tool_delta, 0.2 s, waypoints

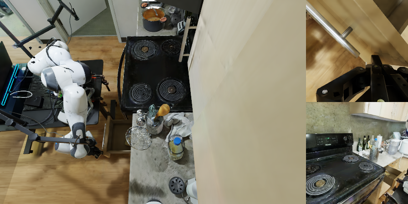R -385 1245 203, 54 84 0, 61 -39 -69, 0. Camera 1117, -1 90 44, 100 1 0

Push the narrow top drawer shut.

R527531539482516489501
